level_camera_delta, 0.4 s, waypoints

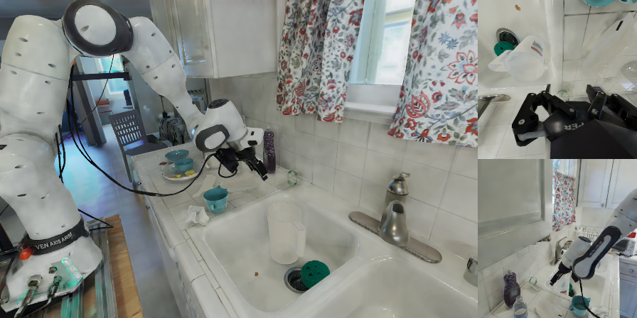R 48 424 836, 37 89 26, -45 -7 89, 88. Camera 532, -3 39 92, 100 8 0

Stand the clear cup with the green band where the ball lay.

R607510573507509467500
